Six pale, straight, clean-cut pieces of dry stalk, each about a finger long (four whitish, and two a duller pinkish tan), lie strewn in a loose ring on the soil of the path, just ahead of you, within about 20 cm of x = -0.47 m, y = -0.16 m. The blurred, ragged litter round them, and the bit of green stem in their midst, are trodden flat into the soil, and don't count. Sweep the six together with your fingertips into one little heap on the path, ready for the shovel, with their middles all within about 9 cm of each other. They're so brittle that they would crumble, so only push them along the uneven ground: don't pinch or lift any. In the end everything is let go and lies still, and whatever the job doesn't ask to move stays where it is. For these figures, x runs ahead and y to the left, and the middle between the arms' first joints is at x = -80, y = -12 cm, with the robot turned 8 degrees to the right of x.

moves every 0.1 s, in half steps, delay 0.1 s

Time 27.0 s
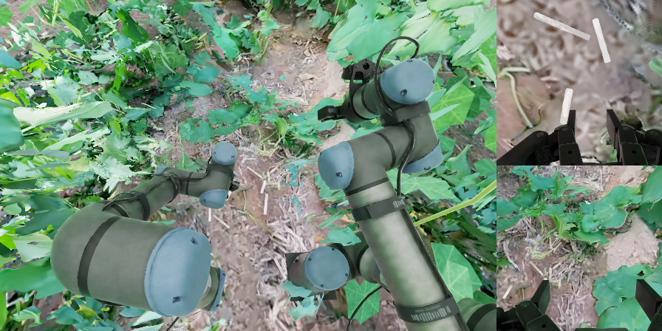C561 R567646371496588547600501505088 L477740357488599503404488526035

L551464523479532494500
L540472517477534493500
L535476515478532492500
L519488507487522495500
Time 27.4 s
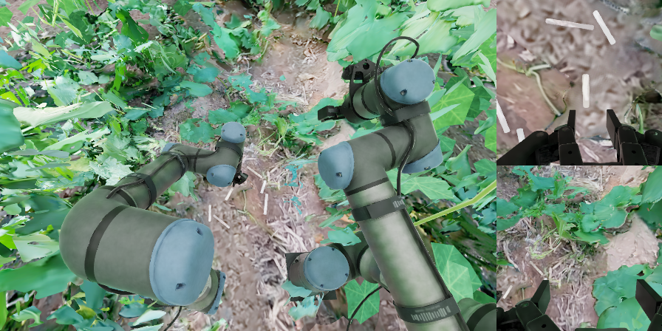C561 R567646371496588547600501505088 L485733361492599491412497547035

L509496504494508498500
hold
hold
hold
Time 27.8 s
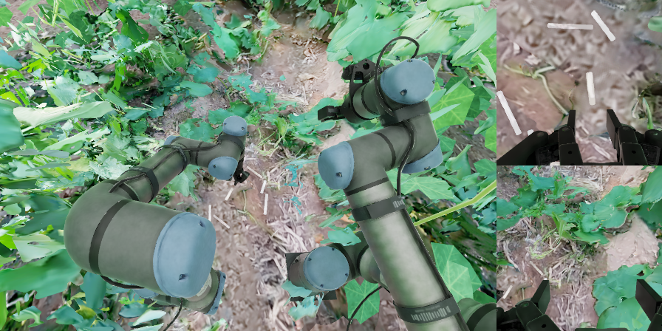C561 R567646371496588547600501505088 L487732362492599488415500552035

hold
L504506495501516498500
L508512490500530494500
L509518486501542492500
L511518487501540492500
